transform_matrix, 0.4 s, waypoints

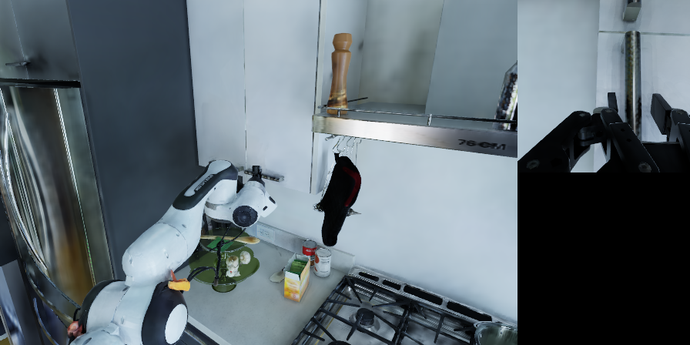R 818 333 533, 81 59 1, -2 1 100, 39. Camera 10 -413 912, 70 64 -32, 68 -73 0
matrix: -0.590 -0.019 0.807 0.818 0.807 0.010 0.590 0.333 -0.020 1.000 0.010 0.533; gripper: 0.039

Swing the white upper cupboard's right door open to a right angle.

matrix: -0.587 -0.007 0.810 0.827 0.810 0.002 0.587 0.334 -0.005 1.000 0.005 0.532; gripper: 0.038
